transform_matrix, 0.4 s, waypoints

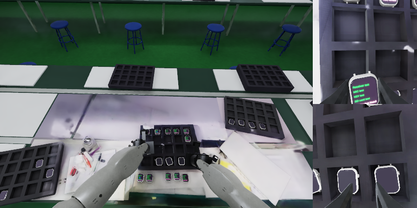R 471 -141 61, 41 13 -90, -8 -98 -18, 30. L 529 104 73, 35 -16 -92, 1 -98 18, 38. Base. Camera 157 62 976, 62 -1 -78, -1 -100 1
right matrix: 0.908 -0.075 0.413 0.471 -0.142 -0.981 0.134 -0.141 0.395 -0.181 -0.901 0.061; gripper: 0.030
left matrix: 0.938 0.009 0.348 0.529 0.070 -0.984 -0.161 0.104 0.341 0.176 -0.924 0.073; gripper: 0.038
base: 0.000 0.000 0.000

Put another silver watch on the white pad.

right matrix: 0.925 -0.095 0.368 0.586 -0.144 -0.984 0.108 -0.169 0.352 -0.153 -0.923 0.059; gripper: 0.031
left matrix: 0.940 -0.020 0.340 0.418 0.042 -0.984 -0.175 0.057 0.338 0.179 -0.924 0.065; gripper: 0.027
